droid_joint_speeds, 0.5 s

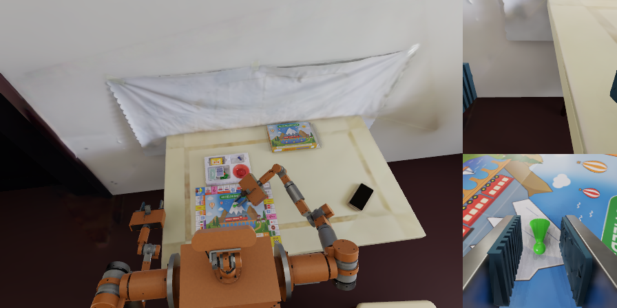R joints 142 -79 -128 -45 90 95 -96, 442 -71 32, -34 75 -57, 91 42 0, 24. L joints -65 -90 103 -129 21 38 -18, 462 389 74, 92 0 -39, 1 -100 2, 88. Camera -147 -15 1348, 57 -3 -82, -9 -100 -3

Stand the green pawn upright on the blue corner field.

[-0.04, 0.00, 0.00, -0.01, -0.02, -0.05, 0.00, 0.95, 0.00, 0.00, 0.00, 0.00, 0.00, 0.00, 0.00, 0.00]
